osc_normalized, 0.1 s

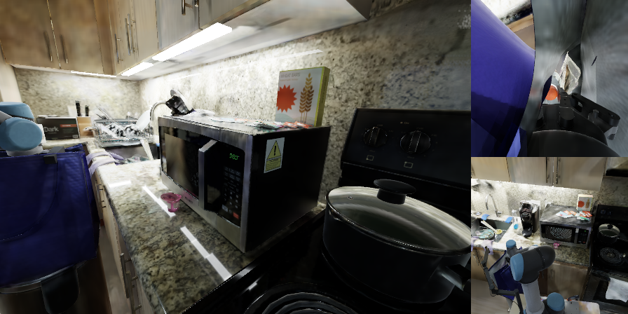R 326 411 20, 4 13 -99, -35 -92 -14, 28. Camera 353 -462 337, 71 66 -26, 69 -73 4

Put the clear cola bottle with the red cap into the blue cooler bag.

[0.000, 0.000, 0.000, 0.000, 0.000, 0.000, 0.89]
